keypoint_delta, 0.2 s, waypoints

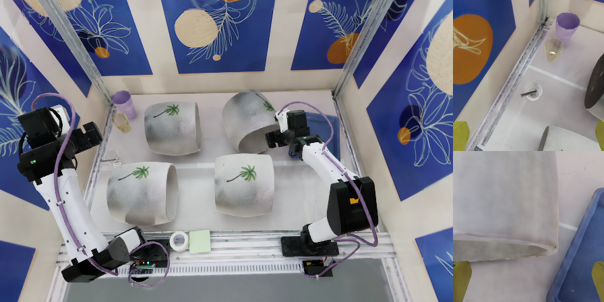R 200 832 565, -13 72 68, 95 -12 30, 92. L -459 605 402, -34 67 66, 89 0 46, 93. Camera 988, -2 86 50, 100 2 0

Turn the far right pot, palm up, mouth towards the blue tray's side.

R502506503520505515531487499 L500500500500500500500500500
